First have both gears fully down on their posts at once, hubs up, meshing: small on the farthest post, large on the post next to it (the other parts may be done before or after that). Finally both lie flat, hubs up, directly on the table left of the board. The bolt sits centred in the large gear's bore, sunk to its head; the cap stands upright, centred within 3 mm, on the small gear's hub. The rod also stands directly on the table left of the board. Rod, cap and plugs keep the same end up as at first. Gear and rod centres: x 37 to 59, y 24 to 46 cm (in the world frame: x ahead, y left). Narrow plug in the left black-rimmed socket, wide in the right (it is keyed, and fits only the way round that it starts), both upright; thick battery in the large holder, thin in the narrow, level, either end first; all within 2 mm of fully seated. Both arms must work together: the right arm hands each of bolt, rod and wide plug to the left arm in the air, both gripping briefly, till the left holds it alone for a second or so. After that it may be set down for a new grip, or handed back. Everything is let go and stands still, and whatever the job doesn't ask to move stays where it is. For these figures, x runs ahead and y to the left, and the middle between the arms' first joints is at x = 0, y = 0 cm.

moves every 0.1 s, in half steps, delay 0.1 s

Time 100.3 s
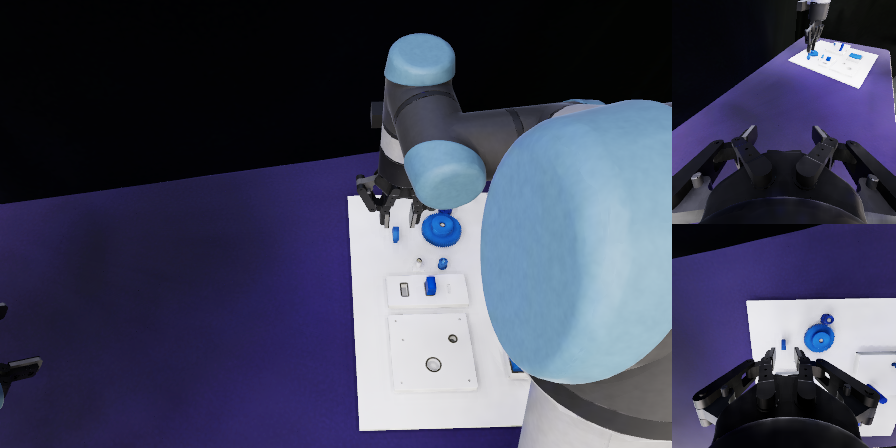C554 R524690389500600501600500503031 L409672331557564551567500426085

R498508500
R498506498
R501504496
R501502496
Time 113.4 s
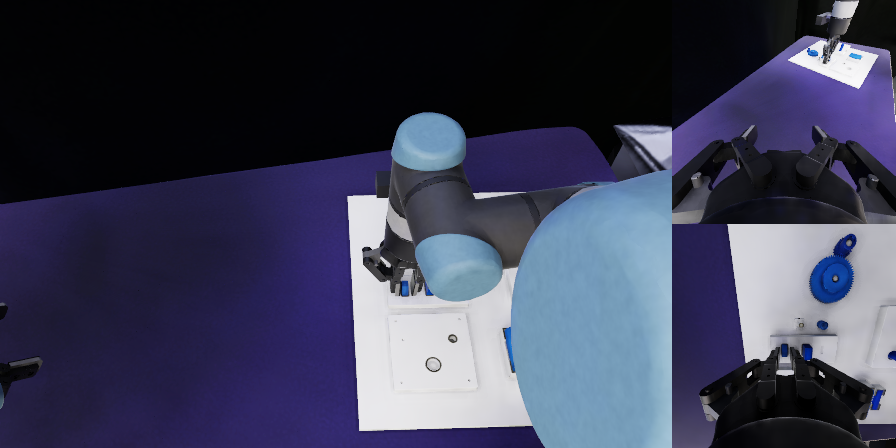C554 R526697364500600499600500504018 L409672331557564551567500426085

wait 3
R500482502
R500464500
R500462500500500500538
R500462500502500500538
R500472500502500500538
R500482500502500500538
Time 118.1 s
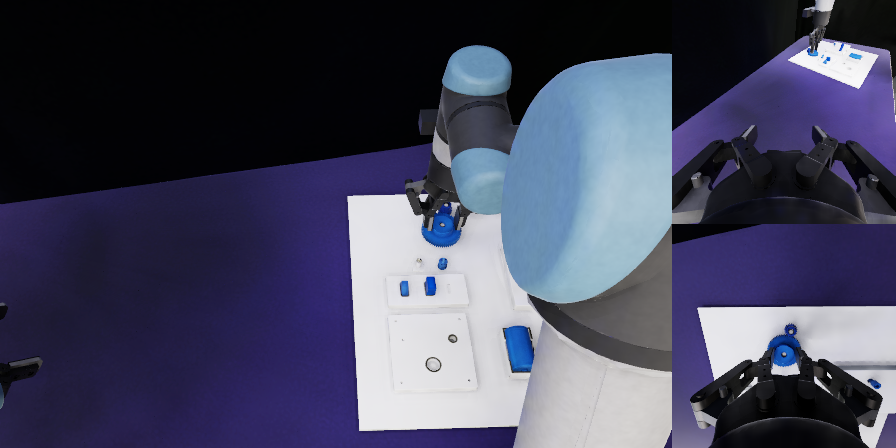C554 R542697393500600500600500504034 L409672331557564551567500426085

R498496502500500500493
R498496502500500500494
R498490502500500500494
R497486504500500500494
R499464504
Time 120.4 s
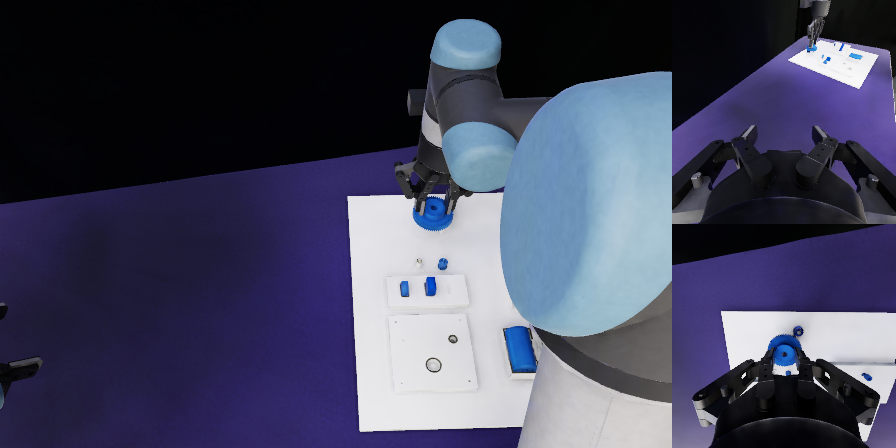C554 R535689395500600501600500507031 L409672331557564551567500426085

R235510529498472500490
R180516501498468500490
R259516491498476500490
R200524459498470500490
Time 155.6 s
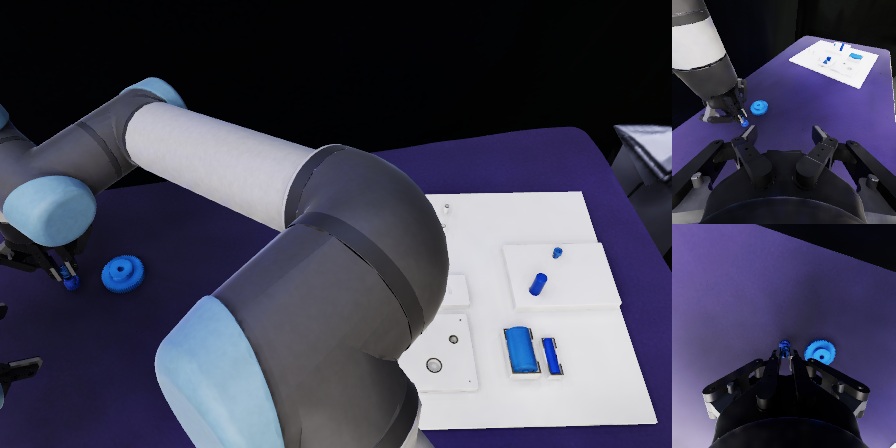C554 R403693368499600501589500546012 L409672331557564551567500426085

R500516500
R500516500498500498514
R500516500498500498514
R500514500498500498514
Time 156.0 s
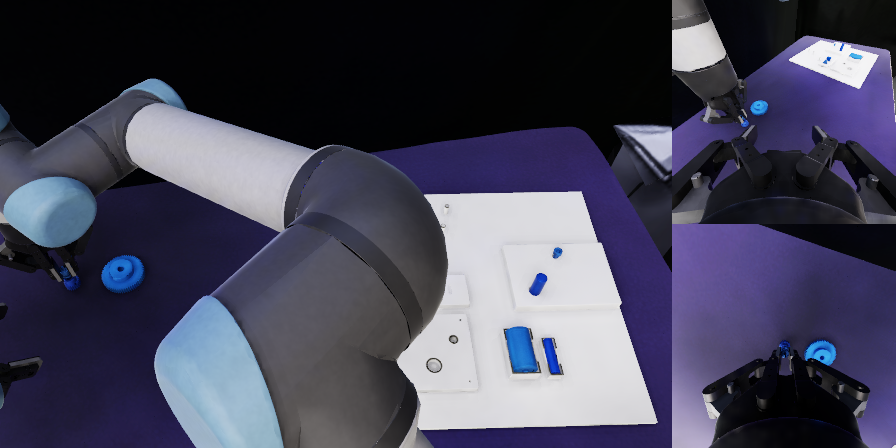C554 R403693368499600501589500546012 L409672331557564551567500426085

R500512500498500498514
R500508500498500498512
R500506498
hold
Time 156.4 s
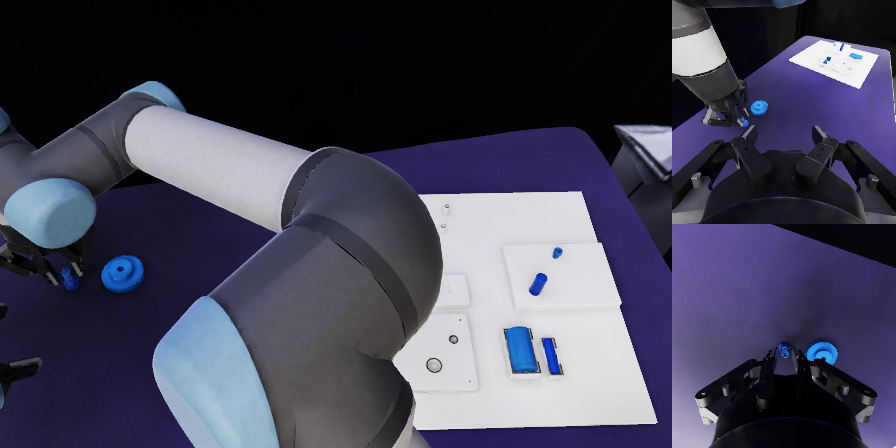C554 R403695368500600500589500546026 L409672331557564551567500426085

hold
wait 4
R500476500
R500454500
R500450500500500502508
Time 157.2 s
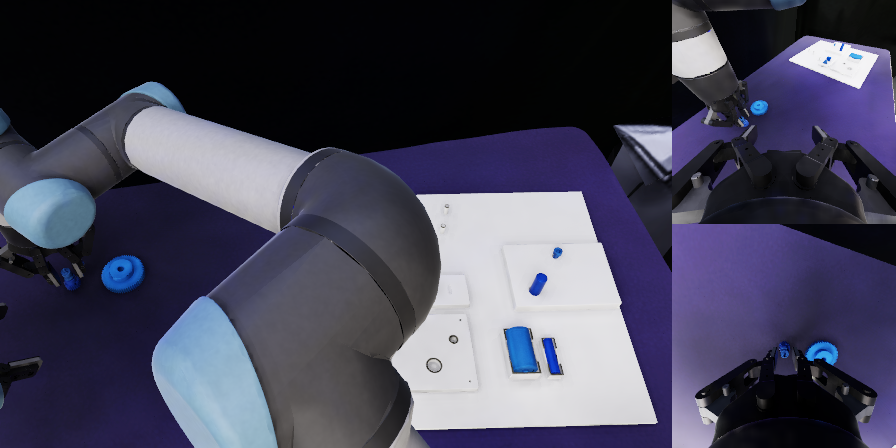C554 R403695368501600499589499546026 L409672331557564551567500426085

R498452500502500502508
R498462502502500502508
R498472502502500502508
R498480502
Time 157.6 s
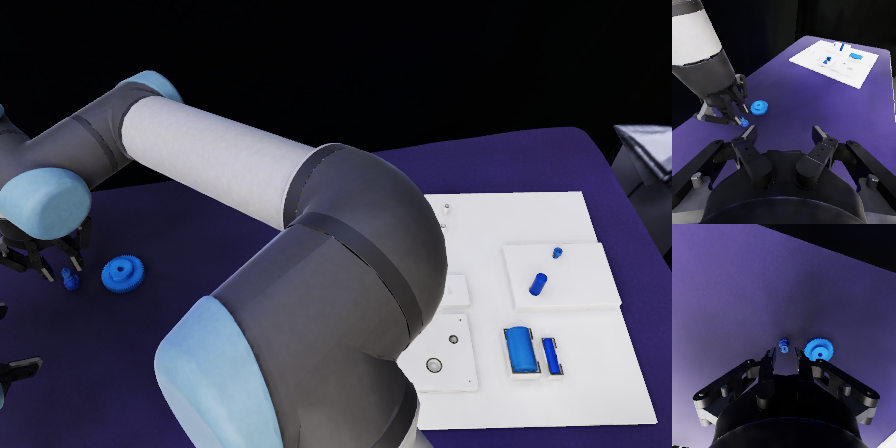C554 R403691368501600499589500546032 L409672331557564551567500426085

R498484502
R498486502
R498488502
R498488502
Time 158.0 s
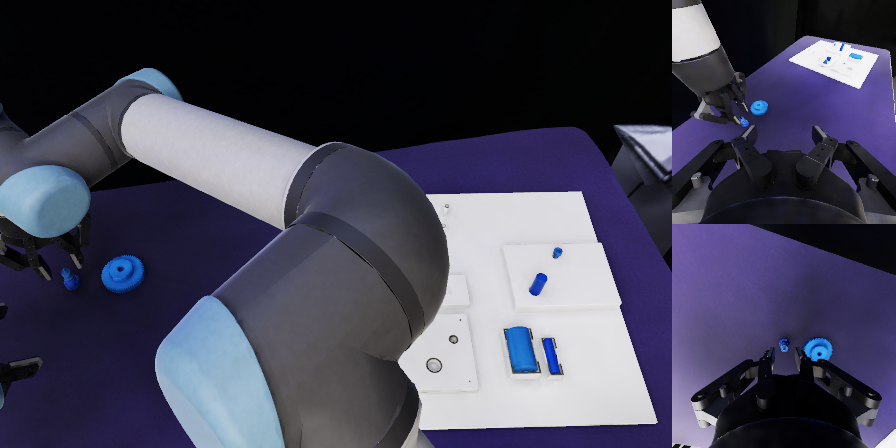C554 R403690368501600500589500546034 L409672331557564551567500426085

R498492502
R500494500
hold
hold
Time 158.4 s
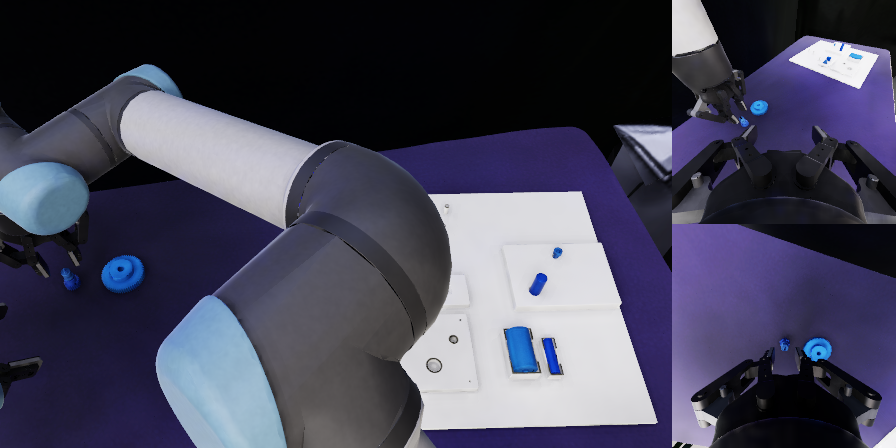C554 R403689368500600500589500546034 L409672331557564551567500426085

hold
R502504500
R502506500
R502506500
R502506500
R500504500
R500504500
R500504500
R500504500
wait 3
R512502511
R545498542500502500500
R597492585500506500500
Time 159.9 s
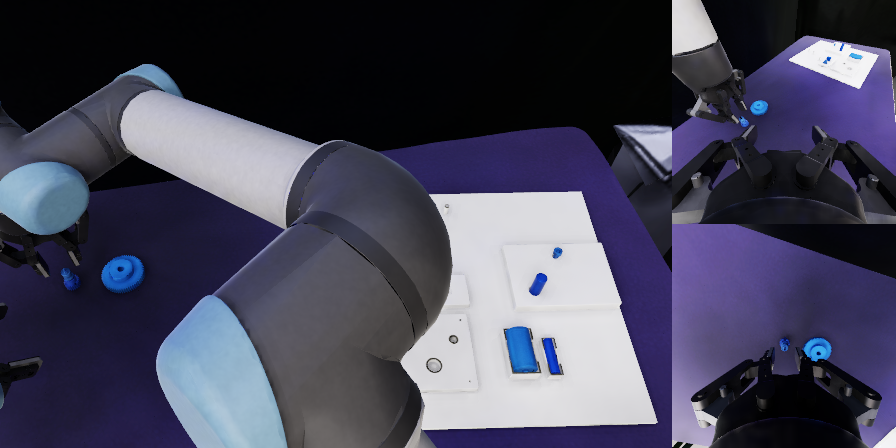C554 R403689368500600500589500546034 L409672331557564551567500426085

R663484632500510500500
R737476674500516500500
R704476645500514500500
R758474658502516500500
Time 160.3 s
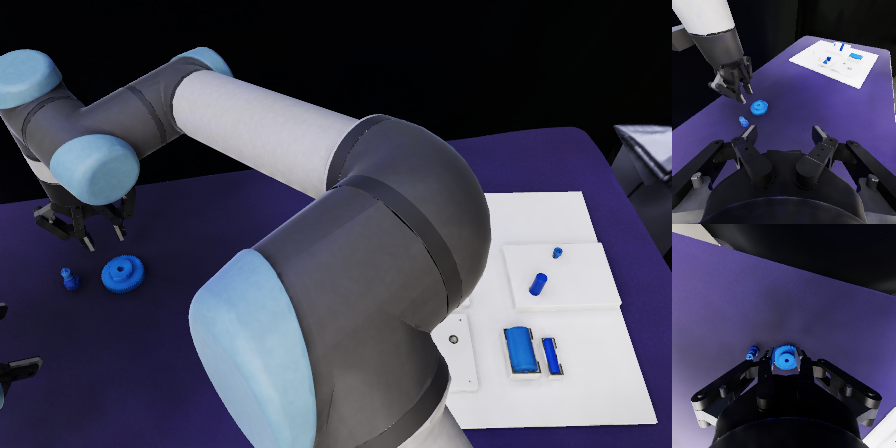C554 R420689382501600499591500542034 L409672331557564551567500426085

R696478612502512500500
R763478624502516500500
R704480590502512500500
R781480595502518500500
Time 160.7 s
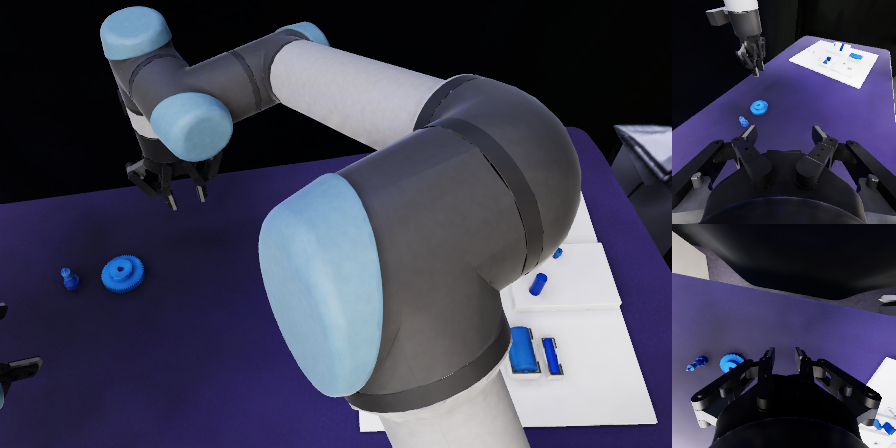C554 R448687398501600499593500537034 L409672331557564551567500426085

R721482569502514502500
R795484563502518502500
R730486542502514500500
R800488527502518500500
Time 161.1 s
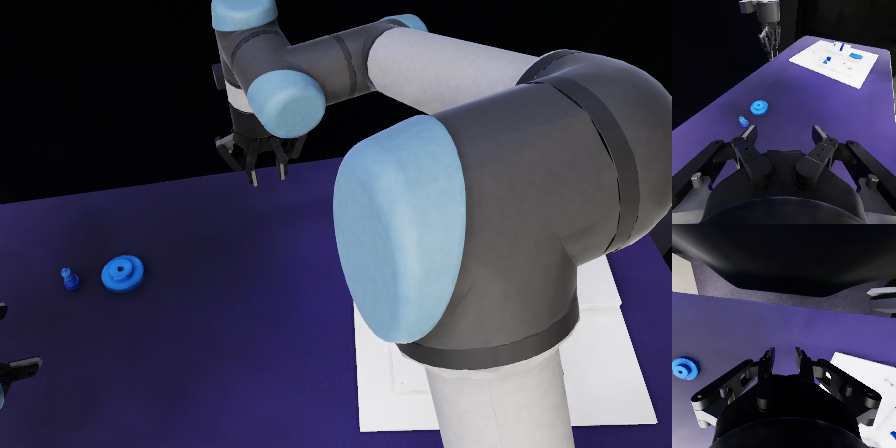C554 R478686408500600499595500531034 L409672331557564551567500426085

R732490514502514500500
R791492491502518500500
R723494487502514500500
R773498459502518500500
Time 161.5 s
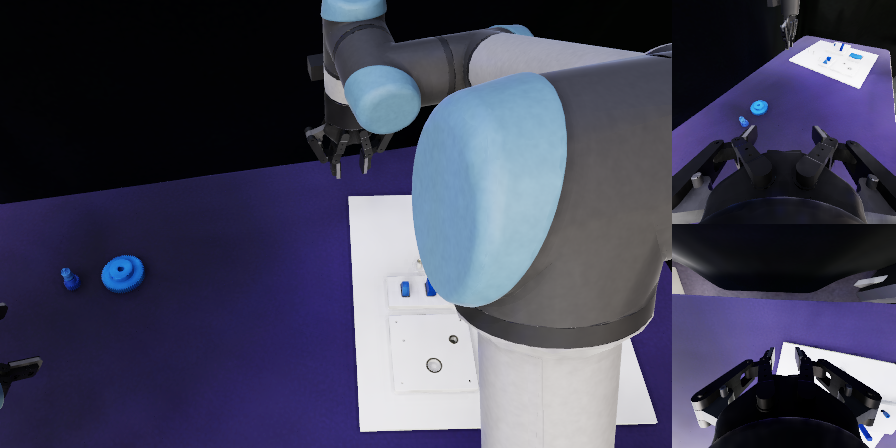C554 R510686411500600499597500524034 L409672331557564551567500426085

R707498462502514500500
R746502433502518500500
R764508402502520500500
R713506414502516500500
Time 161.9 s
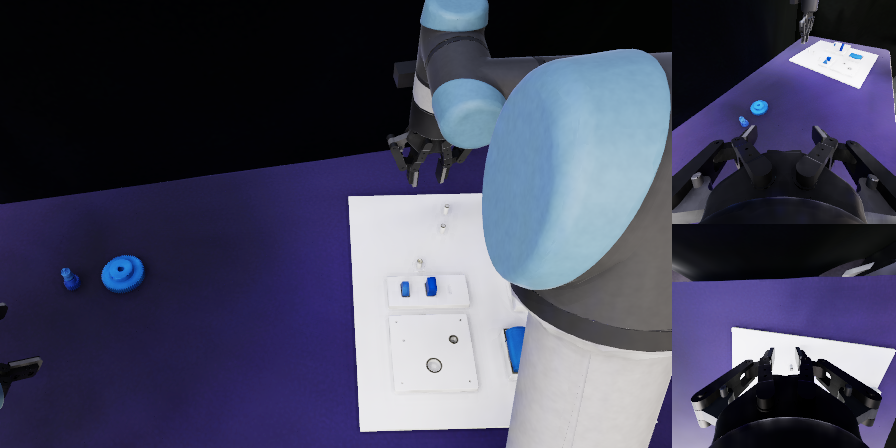C554 R539687406500600499598500518034 L409672331557564551567500426085

R715510392500518500500
R698512378500518500500
R683514371500518500500
R655514378502516500500
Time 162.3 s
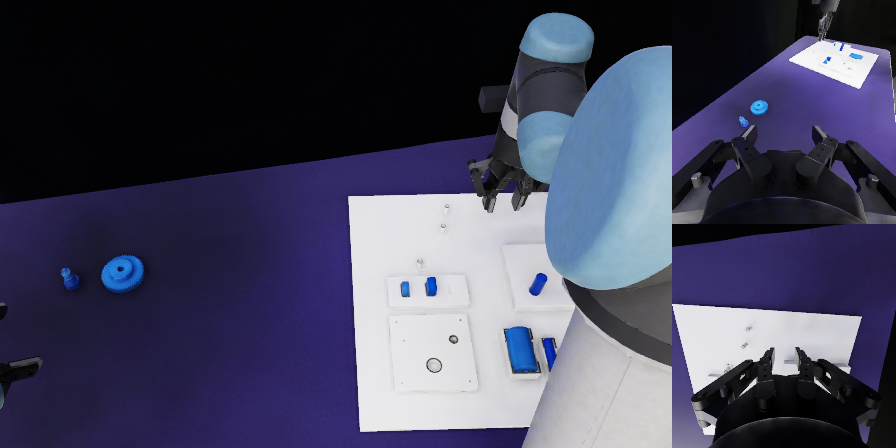C554 R566688394500600499599500510034 L409672331557564551567500426085

R613512402502512500500
R572506435502508498500
R540502461
R520498480
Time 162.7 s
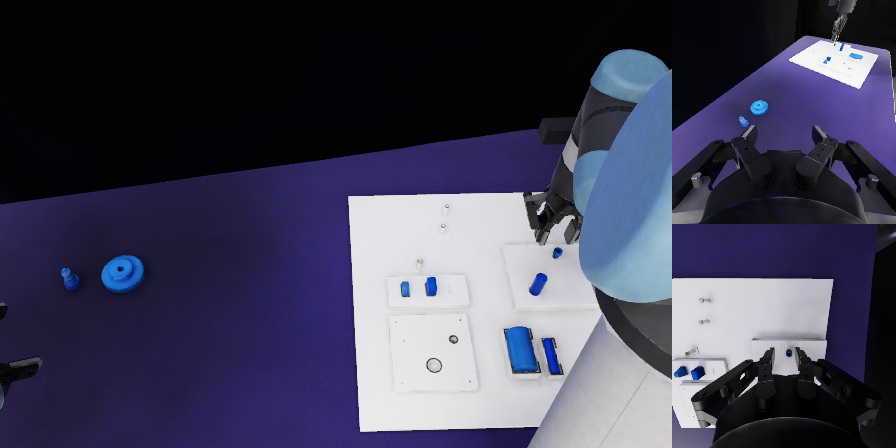C554 R582690381500600499600500505034 L409672331557564551567500426085

R508496489
R503496495
R502496498
R502496498
